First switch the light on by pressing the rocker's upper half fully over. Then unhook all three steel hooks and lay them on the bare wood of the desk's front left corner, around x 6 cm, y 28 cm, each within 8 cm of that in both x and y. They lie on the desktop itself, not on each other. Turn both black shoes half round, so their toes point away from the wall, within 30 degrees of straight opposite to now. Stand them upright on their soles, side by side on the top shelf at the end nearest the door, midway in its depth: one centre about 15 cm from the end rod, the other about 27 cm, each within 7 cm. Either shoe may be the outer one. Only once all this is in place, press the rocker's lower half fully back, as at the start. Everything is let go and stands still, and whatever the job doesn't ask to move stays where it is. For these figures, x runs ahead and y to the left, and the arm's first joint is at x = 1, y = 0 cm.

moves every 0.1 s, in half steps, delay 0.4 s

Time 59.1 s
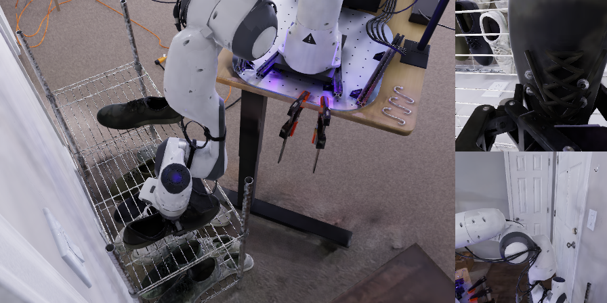C554 R453788394482597517542524413077e500627427

R516414489
R516408493
R512420500
R508430502
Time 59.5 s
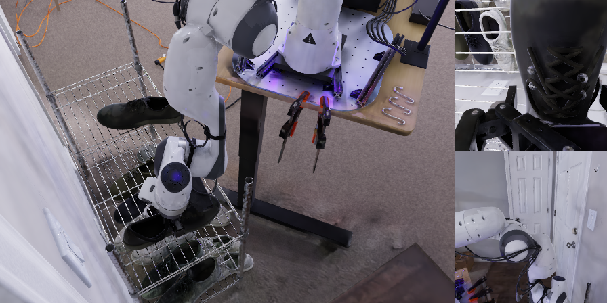C554 R454784393482597517542523413087e500623427

R506466501
R506494501
R503510502
R500506500
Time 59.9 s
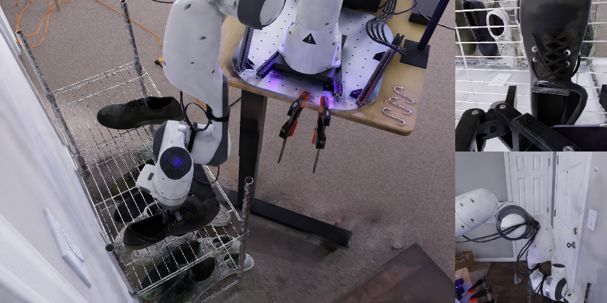C554 R455766391481597517542524413087e502607427

R497502498
hold
hold
hold
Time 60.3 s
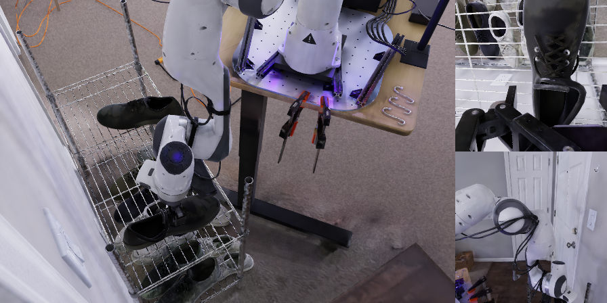C554 R456763392482597518542524413087e502603427

hold
hold
hold
R498500503500502500500e498500503
R489502514500510500500e495502504
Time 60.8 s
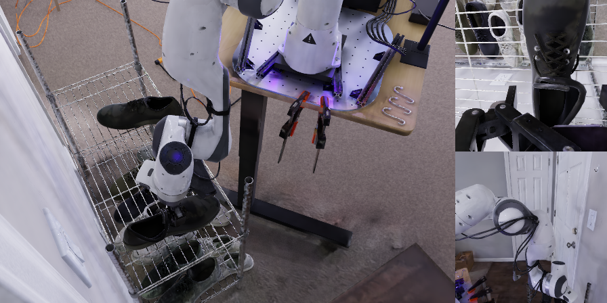C554 R456763392482597517542524412087e502603428

R477502533502522501500e490502508
R465504549503534502500e489504510
R459506564503542502500e487506513
R454506575503550502500e484508514
R452506590502558504500e481508519
R451504599504566505500e480508521
R454504610504572505500e479510523
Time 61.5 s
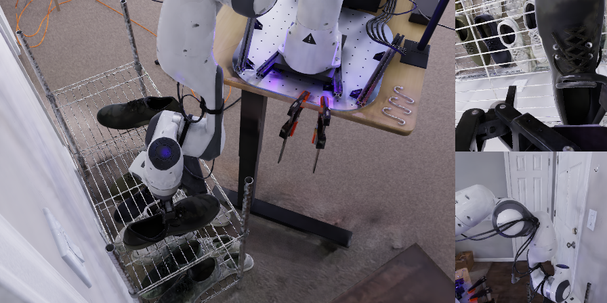C554 R451764400485596522524525406087e499603430

R458504615504576505500e480512525
R462504620505580508500e478510529
R470502622505586508500e477512530
R475502623503586507500e477512533
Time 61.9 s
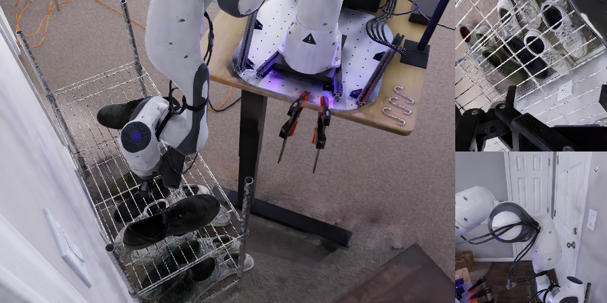C554 R440765421494595530477528407087e495605435

R481500620503588507500e479512534
R484500614503590507500e479512534
R488498608502590508500e481512535
R491496603501590510500e483510536
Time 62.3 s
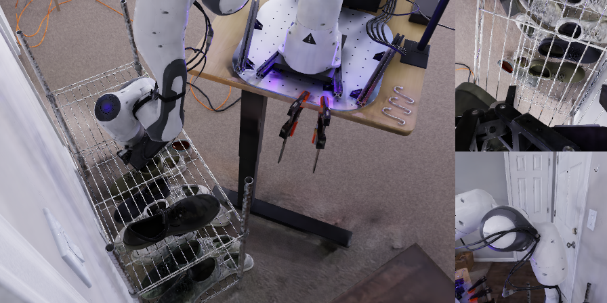C554 R433766447509594532425528440087e490607442

R493496596500586507500e484508535
R494496587498584508500e485510536
R489496580498582508500e486512534
R489496575498578508500e489510533
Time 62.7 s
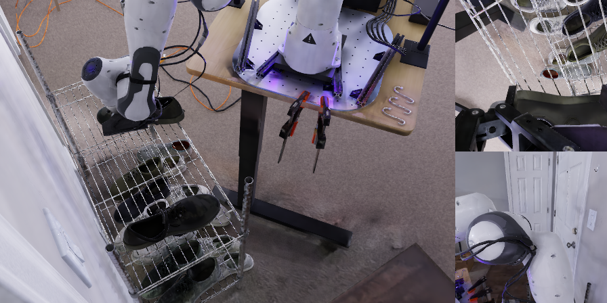C554 R430766472523595522403523504087e485609451

R486496569498572508500e490510531
R484494561497566510500e491508530
R485492556495562509500e493506526
R482492550495556509500e495506523
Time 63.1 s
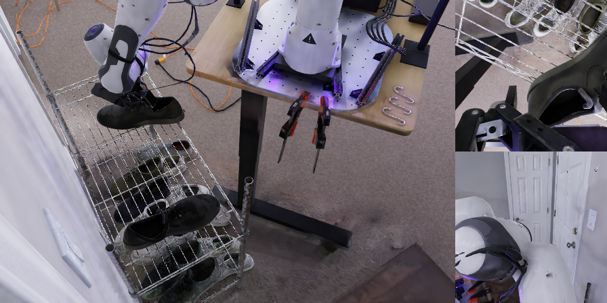C554 R429765492526596504424518562087e482611459

R480492544495546509500e495506520
R483494536496538507500e497504517
R488494528497532505500e498504511
R488494521498522503500e499502506
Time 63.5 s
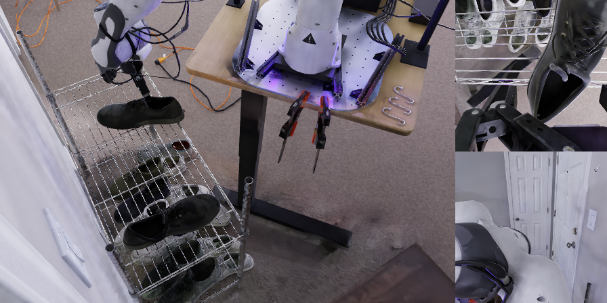C554 R426764505519598490462517591087e480613466

R493496512500512504500e499502502
R493498503e501500498
R497498501
hold
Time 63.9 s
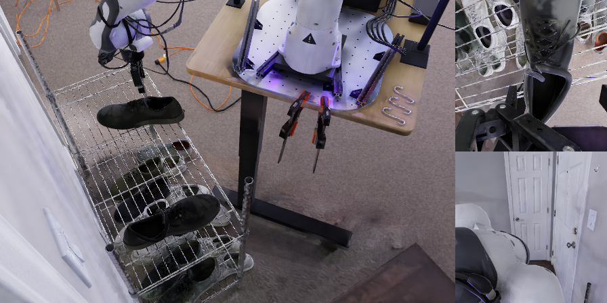C554 R424763513511598482487519597087e479614471

hold
hold
hold
hold
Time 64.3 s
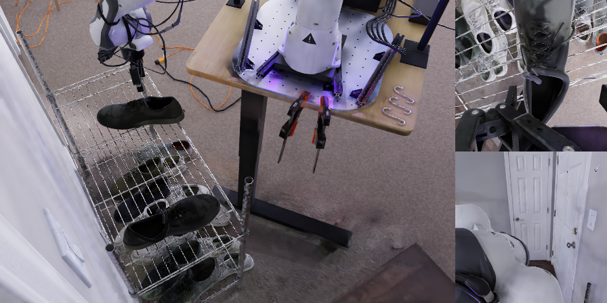C554 R423763514509598482491519598087e479614471

hold
hold
hold
hold
hold
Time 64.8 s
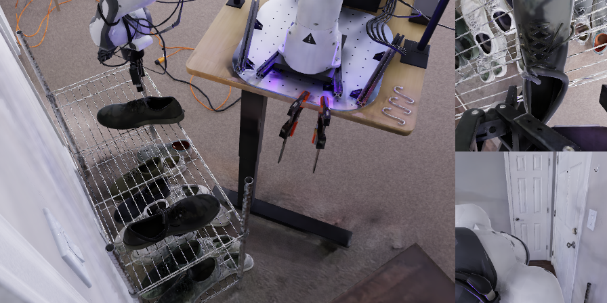C554 R423763514509598482491519598087e479615471

R492526490500498500500
R483552482500494500500
R482576480
R485576486500498500500
R493568489
R497566489
R501558491
R500546493
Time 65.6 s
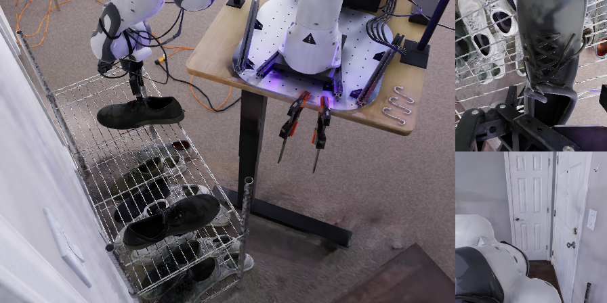C554 R421773510510598483488518598087e479623471

R495522497
R496510500
R497504501500500500460e496498521
R498504499500500500460e496496521
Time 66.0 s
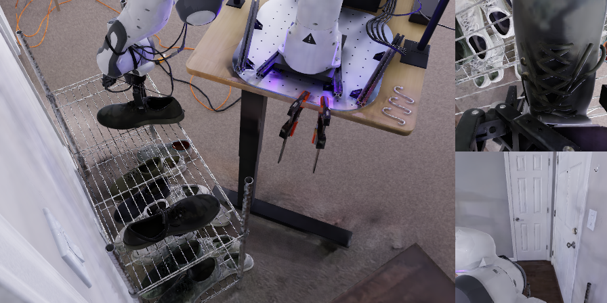C554 R422786508510598483487519597087e479634473

R497502501498500499460
R499498502498500499460
R498484499500500500460
R498468499500500500460
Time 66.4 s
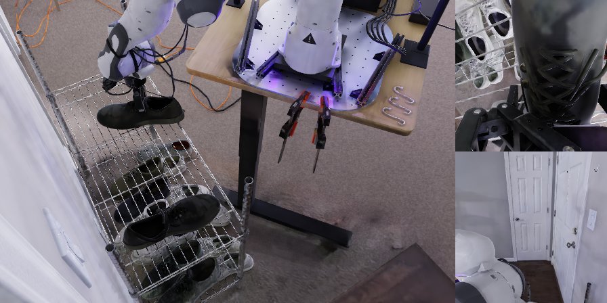C554 R421788507510598483487518597080e480636474

R500442500500500500460
R500428500
R503434499
R505448499e499446497
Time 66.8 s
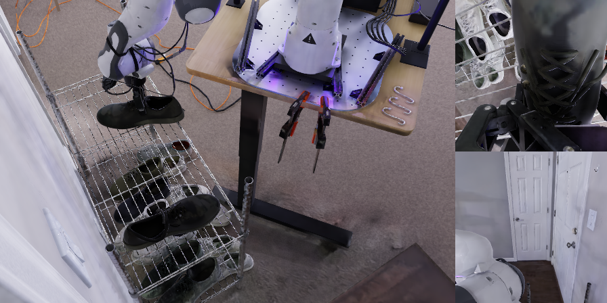C554 R421787508510598482487519597073e479633476

R506476501
R504492500
hold
hold
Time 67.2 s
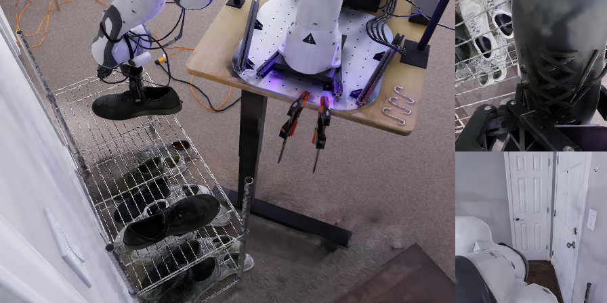C554 R421774507510598482487519597073e478622473

hold
hold
hold
hold
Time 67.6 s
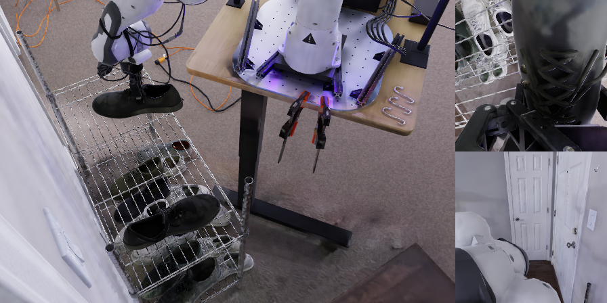C554 R421772507510598482487519597073e478620473

R498500499500498500490e500500500
R501502494503486499490e500500496
R506504487505470499490e502500489
R511506478508458498490e503500480
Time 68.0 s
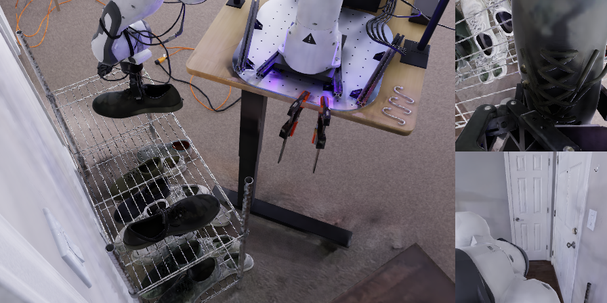C554 R421772507510598482487519597073e478619473

R512506472508446498490e505498473
R513506468508434498490e505498468
R510506461508424498490e506496466
R506506455509414496490e507496465
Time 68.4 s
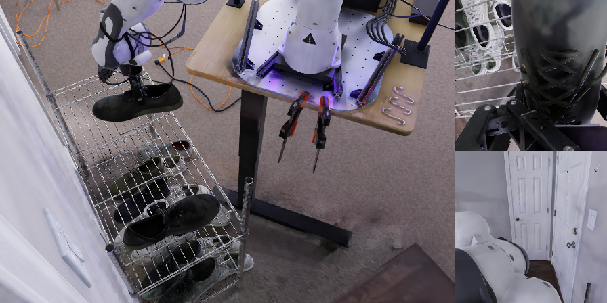C554 R422772506513598487472517594073e478619472

R504506447508406495490e508496463
R502506438508402495490e510496461
R500504430506398494490e512494461
R499504420504394493490e513494459
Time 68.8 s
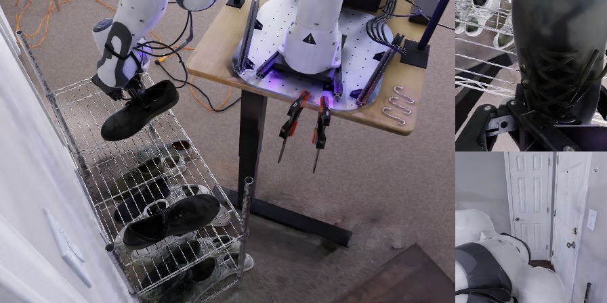C554 R423774498518598501427513567073e480619465

R500506408502394492490e515496460
R504506402502392492490e515496460
R511508394501394491490e517494461
R514506392500398493490e517494464
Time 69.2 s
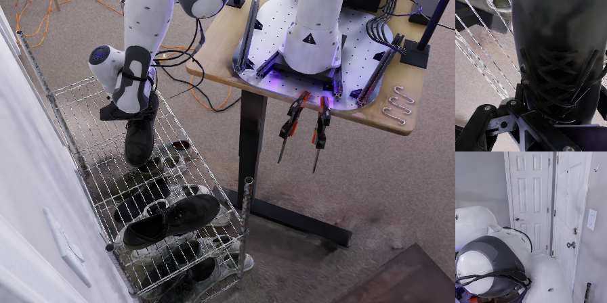C554 R423775483514597518401515496073e482619457

R520504390500402493490e516494465
R528504396500408493490e517494468
R533504403500418493490e515496472
R534504413499426495490e515496476
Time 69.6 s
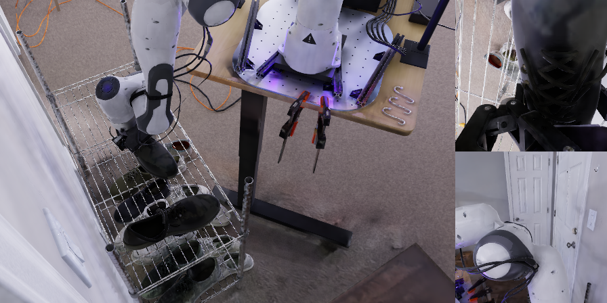C554 R424777459501597525437520425073e485618448

R536502426499438495490e512496479
R531502442499450495490e510496483
R523500458499464497490e507496488
R514500481501480498490e504498493
